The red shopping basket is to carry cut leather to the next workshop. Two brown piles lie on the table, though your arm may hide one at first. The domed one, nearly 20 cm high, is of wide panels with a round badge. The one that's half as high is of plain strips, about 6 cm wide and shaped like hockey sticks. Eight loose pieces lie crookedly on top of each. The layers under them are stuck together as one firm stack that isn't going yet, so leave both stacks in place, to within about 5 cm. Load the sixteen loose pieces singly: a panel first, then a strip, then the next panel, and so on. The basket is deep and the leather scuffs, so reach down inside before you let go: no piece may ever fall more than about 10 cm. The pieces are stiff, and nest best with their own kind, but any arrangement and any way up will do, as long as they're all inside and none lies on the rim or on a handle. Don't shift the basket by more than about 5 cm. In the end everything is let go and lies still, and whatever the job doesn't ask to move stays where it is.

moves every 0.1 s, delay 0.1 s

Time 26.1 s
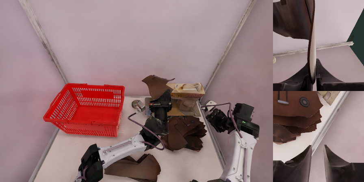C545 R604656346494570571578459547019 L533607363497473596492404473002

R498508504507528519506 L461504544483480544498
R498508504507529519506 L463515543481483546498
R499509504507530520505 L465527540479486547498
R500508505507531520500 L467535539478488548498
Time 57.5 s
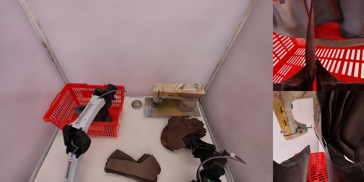C545 R582679336517530594502595470025 L433682379462587532575549456002

R508512511497502498500 L490508510497503508498
R507510507497502498500 L491501507500501506498
R507507503498503498500 L492497503501499505498
R506507502498503498500 L493496502501499505498
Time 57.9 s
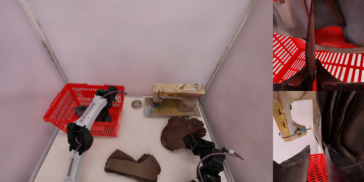C545 R582680338516531594502595469025 L432685381461587530572550452002

R506508502498503498500 L493496501501498505498
R506508502498502499500 L493496501501498505498
R505508501498502499500 L494497501501498504498
R504507501 L496499499500499503498
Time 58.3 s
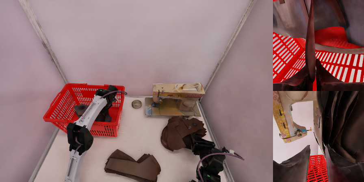C545 R583681338517531593502595468025 L431684382458585532571553453002

R502504500 L497502498
R502501500 L498503498
L499503498
L500503498
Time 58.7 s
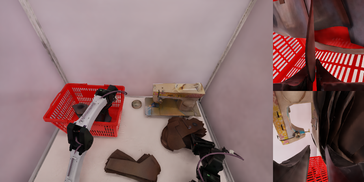C545 R584682338519531593503595467025 L430683382457584532570554454002

L500503498
L501501498
L501500499
hold
L501500499500500499518
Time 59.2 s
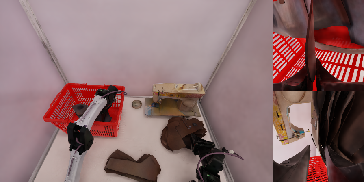C545 R584682338519531593503594467025 L430684381456584531570554453002

L501500499500500499518
L501500499500500499516
hold
hold
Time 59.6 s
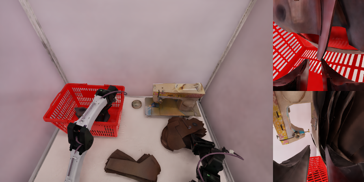C545 R584682338519531593503594467025 L430684381456584531570554453019

hold
hold
L505486494502499499500
L510473489503498498500
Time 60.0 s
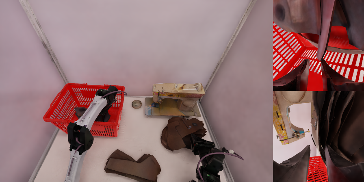C545 R584682338519531593503594467025 L430684381456584530570554453019

L515468489505500498500
L520466493507502497500
L520467489507505497500
L518460484508506496500
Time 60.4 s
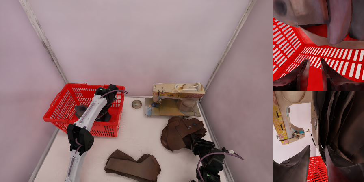C545 R584682338519531593503594467025 L433680379457584532571554454019

L517447480510510495500
L519438478511513494500
L531429469511521492500
L541427461510528492500
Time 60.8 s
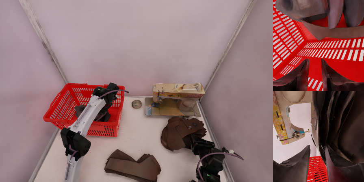C545 R584682338519531593503594467025 L437664372463582543569555453019

L549436446505533492540
L553444435502536493540
L555468427495535495540
L558489424490535498527
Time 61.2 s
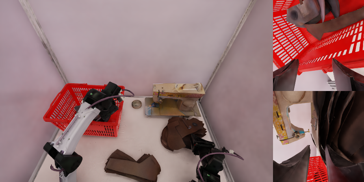C545 R584682338519531593503594467025 L450647358483581556558554440059

L559515425485533501522
L559530426482532502510
L557541429481530503500
L556544432482529503500
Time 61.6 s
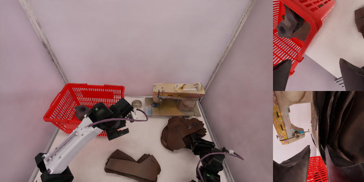C545 R584682338519532593503594467025 L469652332499589545529544415084

L555548435482528502500
L555551438483528500500
L555555441484527499500
L556560443485527498500
